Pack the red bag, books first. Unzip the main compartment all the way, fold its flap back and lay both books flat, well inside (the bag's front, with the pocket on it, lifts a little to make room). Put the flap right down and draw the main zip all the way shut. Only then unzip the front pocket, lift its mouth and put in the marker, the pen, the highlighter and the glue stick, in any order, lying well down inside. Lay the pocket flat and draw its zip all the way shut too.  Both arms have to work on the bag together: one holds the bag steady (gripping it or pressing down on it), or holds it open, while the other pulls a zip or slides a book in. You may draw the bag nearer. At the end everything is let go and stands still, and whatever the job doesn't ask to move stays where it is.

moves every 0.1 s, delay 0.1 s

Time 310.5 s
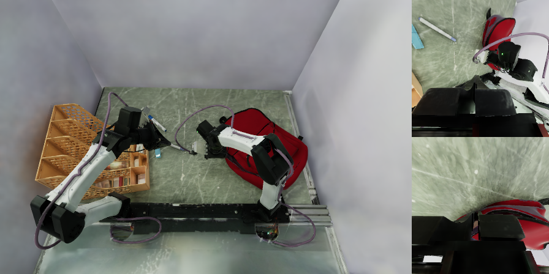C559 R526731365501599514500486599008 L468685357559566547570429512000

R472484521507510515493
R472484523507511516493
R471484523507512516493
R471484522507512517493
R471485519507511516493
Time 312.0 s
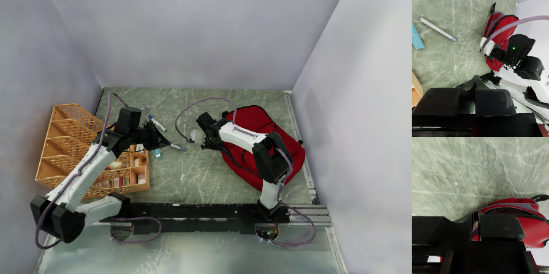C559 R520727373492597523515478596009 L467685357559566547570429512000

R494498498499500504493
R497498498
R498498497
R498498497
R499498496
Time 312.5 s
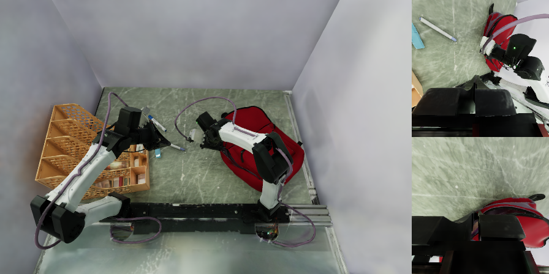C559 R519727374491597523516478596009 L467685357559566547570429512000

R499498496
R499498496
R500499497
R501501497
R502502498
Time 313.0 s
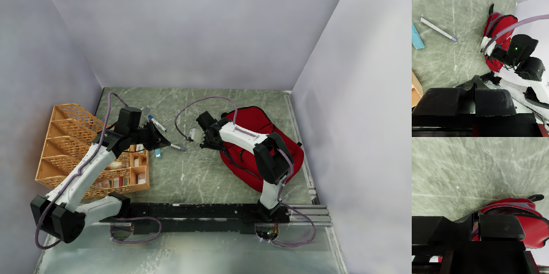C559 R518726374489597524516478596009 L467685357559566547570429512000

R502502498
R502502498
R501502497
R501502497
R500505495497494495493
R499508493495488490493
R498511491493482486493
R498516489492476482492
R501522487492471477493
R507522488493468474493
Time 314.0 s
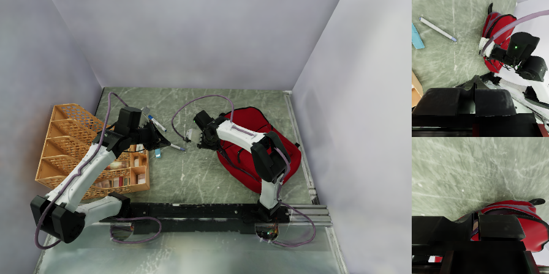C559 R513728370489599513504488599008 L467685357559566547570429512000

R511518492495467472493
R513514496497466472493
R514512499498465471493
R515515498498464470493
R510515493500467473493
